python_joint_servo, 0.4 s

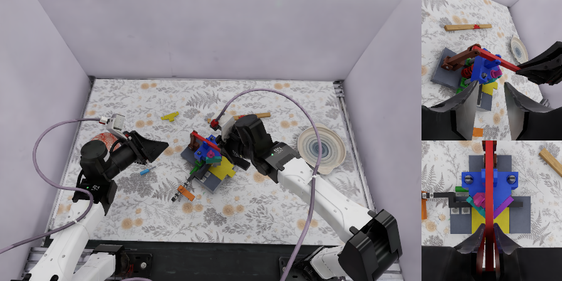R joints 36 92 74 -24 -12 -10, 334 -18 183, 46 60 -66, 80 -60 0, 10. L joints -2 64 36 15 37 -39, 328 172 234, 76 -63 -18, -35 -62 71, 34. Camera -5 10 909, 46 2 -89, 2 -100 0
right.servo_j([0.636, 1.612, 1.284, -0.410, -0.217, -0.182])
right.gripper.move(0.010)
left.servo_j([-0.040, 1.116, 0.635, 0.254, 0.652, -0.673])
left.gripper.move(0.034)

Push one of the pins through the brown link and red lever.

right.servo_j([0.638, 1.610, 1.283, -0.405, -0.208, -0.189])
right.gripper.move(0.000)
left.servo_j([-0.041, 1.129, 0.652, 0.224, 0.641, -0.632])
